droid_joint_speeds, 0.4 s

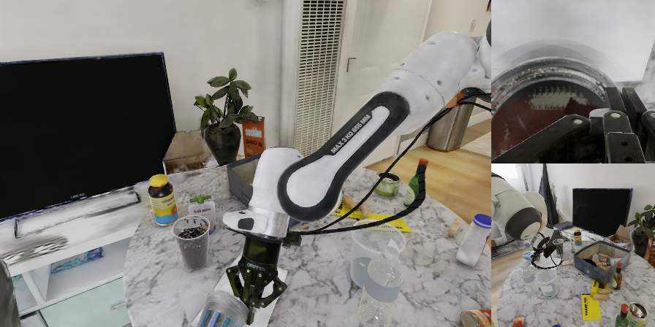R joints -18 60 45 -103 -11 147 -89, 541 358 55, -21 51 -84, -94 -34 3, 6. Camera 267 612 584, 65 -61 -44, -69 -72 -2

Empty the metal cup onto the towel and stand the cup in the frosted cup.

[-0.18, 0.20, 0.13, 0.04, 0.08, -0.06, -0.21, 1.00]
